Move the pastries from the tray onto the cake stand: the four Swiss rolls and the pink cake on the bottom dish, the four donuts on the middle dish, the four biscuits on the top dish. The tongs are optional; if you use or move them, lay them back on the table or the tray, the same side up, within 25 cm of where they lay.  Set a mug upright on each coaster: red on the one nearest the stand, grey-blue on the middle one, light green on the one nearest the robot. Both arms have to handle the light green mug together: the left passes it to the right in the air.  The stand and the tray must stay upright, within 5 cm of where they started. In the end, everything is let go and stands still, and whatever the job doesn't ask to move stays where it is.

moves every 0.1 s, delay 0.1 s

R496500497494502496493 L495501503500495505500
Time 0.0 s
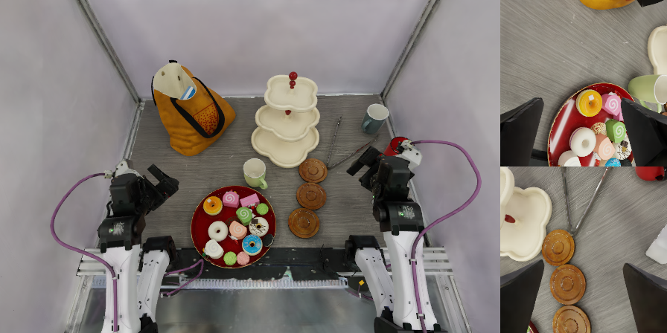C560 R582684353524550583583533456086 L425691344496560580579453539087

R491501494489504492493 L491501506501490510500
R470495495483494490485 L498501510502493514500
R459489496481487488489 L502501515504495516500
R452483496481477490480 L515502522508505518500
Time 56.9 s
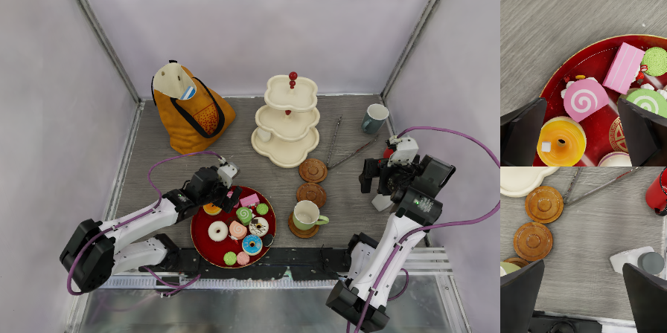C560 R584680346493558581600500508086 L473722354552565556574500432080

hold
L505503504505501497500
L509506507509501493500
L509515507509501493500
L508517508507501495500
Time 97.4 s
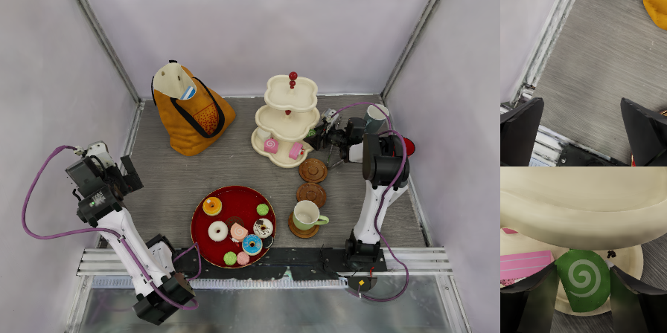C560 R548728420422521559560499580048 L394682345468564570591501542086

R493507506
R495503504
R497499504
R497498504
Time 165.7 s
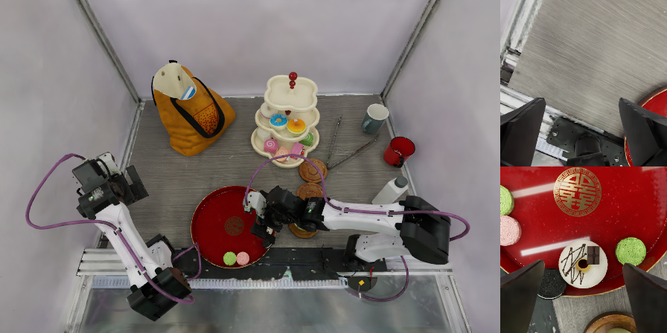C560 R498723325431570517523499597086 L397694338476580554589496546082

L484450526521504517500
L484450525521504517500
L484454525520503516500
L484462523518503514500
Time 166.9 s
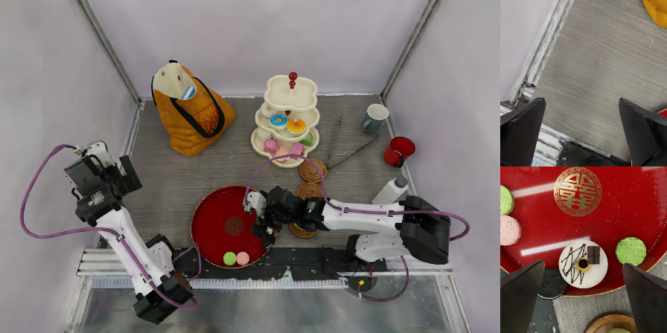C560 R498723325431570517523499597086 L393681345468564570591501541082

hold
L501502498
L501502498
L501502498
L501502498
L500502498
L500502498
L500502498499499499504
L501502498
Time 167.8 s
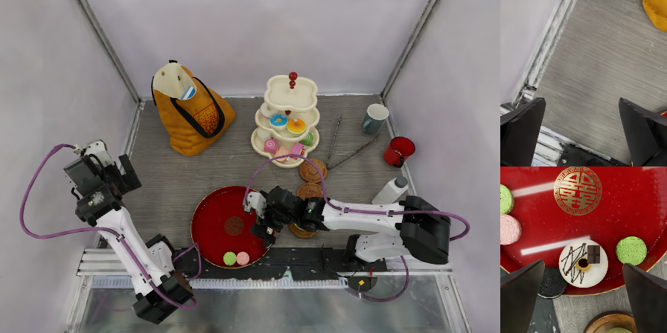C560 R498723325431571517523499597086 L393681345467564570591501542083

L501502498
L501502498
L501502498
R496506501500498502500 L501502499
R492512501501496503500 L501502499
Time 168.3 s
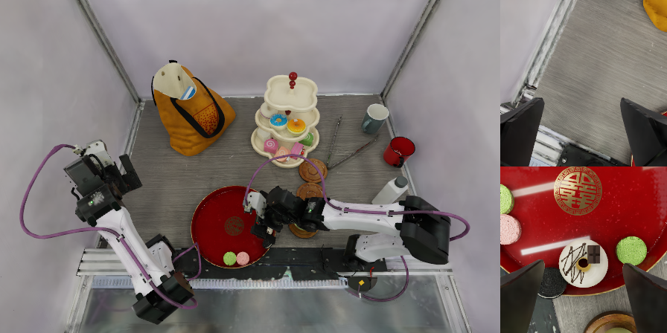C560 R498723325431571516522499597086 L393681345467564569591501542086

R492520502501497503500
R491523503501497503500
R492521504502498503500
R492518504502498503500
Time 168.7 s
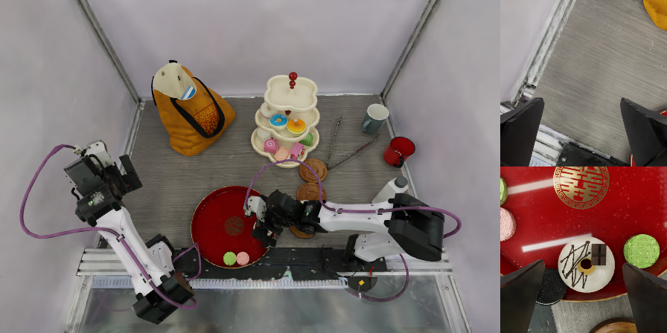C560 R499732324432572514521501598086 L393681344467564569591501542086

R493515504502499503500
R495514504501499502500
R495508503
R497506503
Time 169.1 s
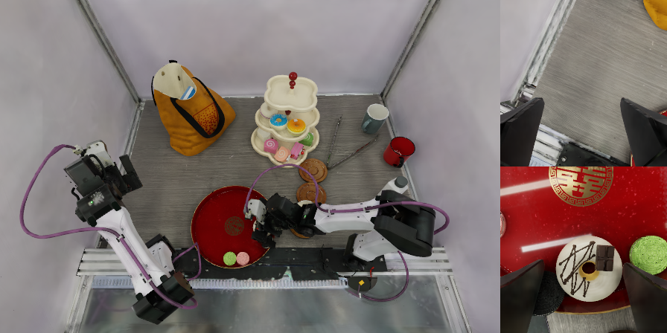C560 R498736324431571514521500598086 L393681344467564569591501542086

R499504501
R499504502
R499504501
R500504501
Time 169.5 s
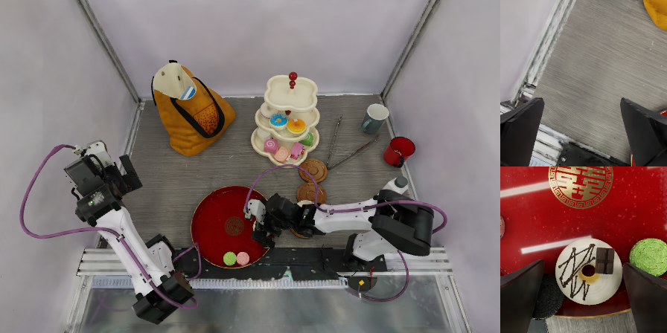C560 R498736325431571514521500598086 L393681344467564569591501542086

R500503501501499500494
R501503500501499499494
R502503501500499499487
R502502501500500499487
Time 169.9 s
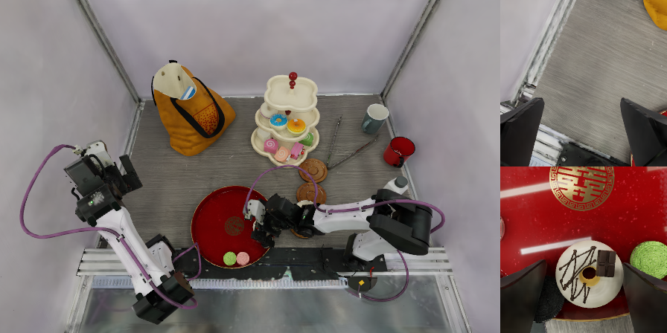C560 R497736325430570514519500598078 L393681344467564569591501542086

R502502500500500499487
R502501500500500499487
R501501500500500499487
R501501500500500499487
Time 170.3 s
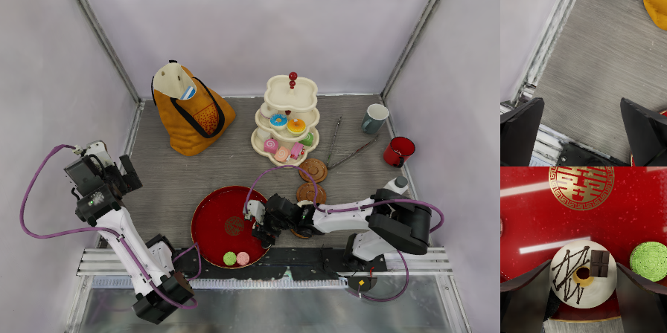C560 R497737325430570514519499598059 L393681344467564569591501542086

R501500500499501499487
R501500500499501499494
R501500500499501499494
R501500500499501499494
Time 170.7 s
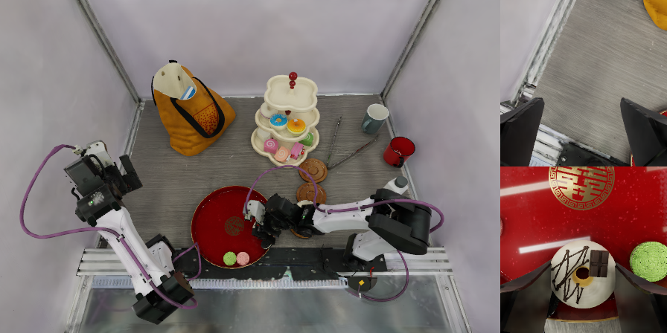C560 R497737325431571514519499598059 L393681344467564569591501542086

R501500500499501500504
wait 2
R503495499499500498500
R506491497498500496500
R506484497498500496500
R505477497
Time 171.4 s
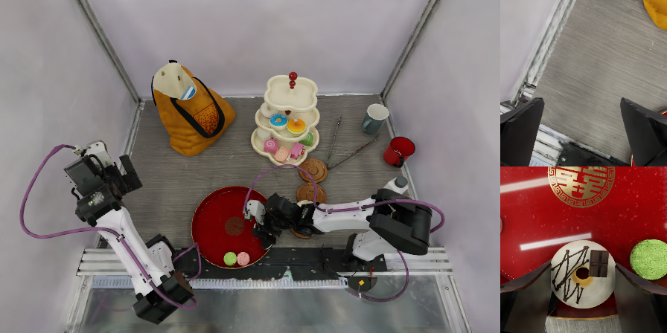C560 R499736324434574513519500598059 L393681344467564569591501542086

R501469499
R497462500
R495457503502498505500
R495455506502496506500
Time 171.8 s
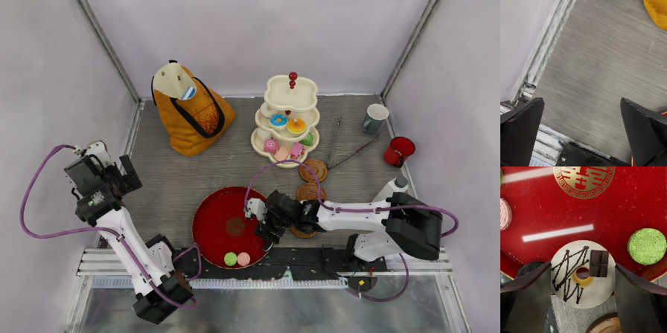C560 R501730323436576511519501598059 L393681344467565569591501542086

R501451519502494510500
R506448532503492513500
R515445548504492516500
R520444556506491518500
